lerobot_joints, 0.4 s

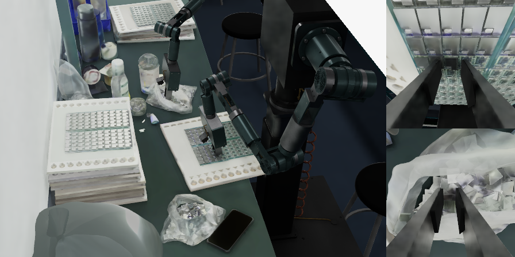R joints -44 48 23 -103 52 84 52, 405 -306 38, 14 1 -99, 5 -100 0, 16. L joints -100 -102 156 -98 -16 115 -81, 268 55 34, -17 -2 -98, 15 -99 -1, 26. Camera 579 1542 1306, -12 -78 -61, -99 15 0
{"right_j1.pos": -43.5, "right_j2.pos": 48.3, "right_j3.pos": 23.0, "right_j4.pos": -102.9, "right_j5.pos": 51.7, "right_j6.pos": 83.8, "right_j7.pos": 52.1, "right_grip.pos": 20, "left_j1.pos": -100.1, "left_j2.pos": -101.8, "left_j3.pos": 155.9, "left_j4.pos": -97.7, "left_j5.pos": -15.7, "left_j6.pos": 114.8, "left_j7.pos": -81.2, "left_grip.pos": 32}

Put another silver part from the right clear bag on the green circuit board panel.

{"right_j1.pos": -43.2, "right_j2.pos": 48.3, "right_j3.pos": 23.2, "right_j4.pos": -103.0, "right_j5.pos": 51.9, "right_j6.pos": 84.1, "right_j7.pos": 52.0, "right_grip.pos": 14, "left_j1.pos": -100.5, "left_j2.pos": -102.2, "left_j3.pos": 155.5, "left_j4.pos": -98.6, "left_j5.pos": -16.3, "left_j6.pos": 116.2, "left_j7.pos": -81.3, "left_grip.pos": 30}
